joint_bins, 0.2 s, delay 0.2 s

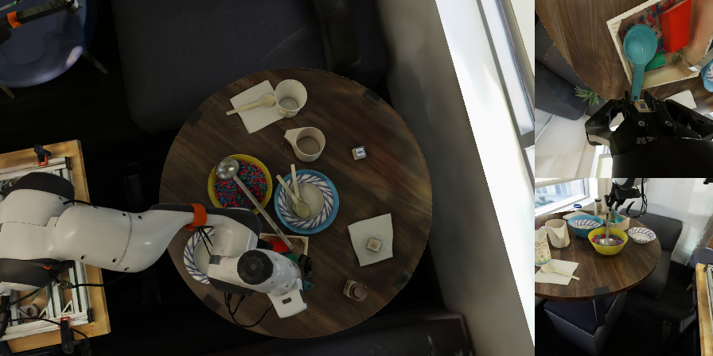R joints 4 30 -24 -100 6 150 16, 717 -250 82, 32 -25 -92, 59 80 -1, 39. Camera 644 -132 1347, 2 14 -99, 98 -19 0

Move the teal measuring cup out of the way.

128 128 128 128 128 128 128 115
